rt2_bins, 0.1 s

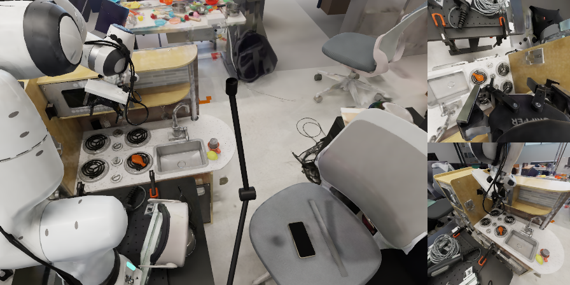R 527 28 329, -17 42 -89, 17 90 39, 87. Camera -252 -256 1013, 66 -11 -75, -16 -99 0

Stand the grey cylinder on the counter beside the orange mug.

0 133 105 112 128 120 126 0
